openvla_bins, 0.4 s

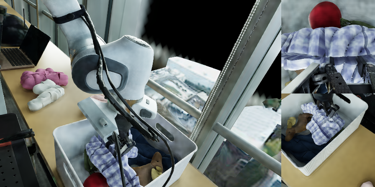R -87 177 548, -25 85 46, -63 -51 59, 40. Camera 554, 22 -85 -48

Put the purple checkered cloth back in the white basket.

127 131 130 128 128 128 232
